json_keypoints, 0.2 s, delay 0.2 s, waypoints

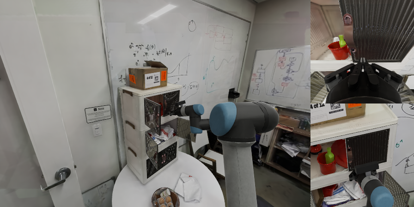R 779 -61 610, 90 20 -38, 22 -98 -1, 1. Camera -17 497 1009, 84 -45 -31, -47 -88 -1
{"arm": {"points": [670.9, -85.0, 655.4, 777.0, -50.4, 610.2, 781.6, -70.9, 610.0]}}

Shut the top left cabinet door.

{"arm": {"points": [609.6, -29.0, 674.9, 716.1, 4.9, 630.1, 720.5, -15.3, 630.1]}}
